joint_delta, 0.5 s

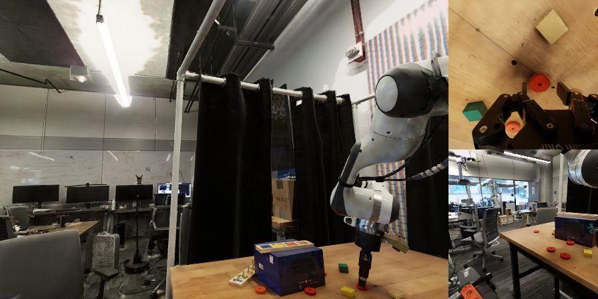R joints -6 11 -23 -133 28 146 -85, 486 -239 25, 18 11 -98, -54 84 0, 50. Camera -66 501 370, 90 -40 15, -40 -92 -3

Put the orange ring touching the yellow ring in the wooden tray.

R498516504503516510486500
